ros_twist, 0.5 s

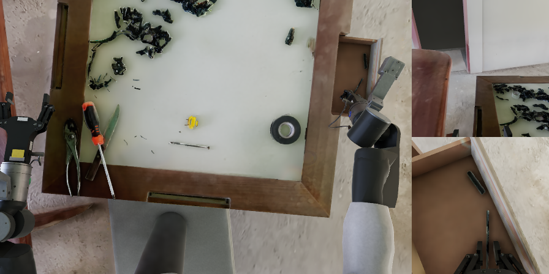R 432 -586 -40, 32 -29 -90, -58 -81 5, 16. L 472 216 188, 96 -14 -25, -14 -99 0, 70. Camera 379 -132 965, -3 -3 -100, -9 -100 3

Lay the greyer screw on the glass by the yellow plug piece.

right_twist: {linear: {x: 0.002, y: -0.003, z: -0.008}, angular: {x: 0.00, y: 0.00, z: 0.00}}
right_gripper: {position: 0.000}
left_twist: {linear: {x: 0.000, y: 0.000, z: 0.000}, angular: {x: 0.00, y: 0.00, z: 0.00}}
left_gripper: {position: 0.070}
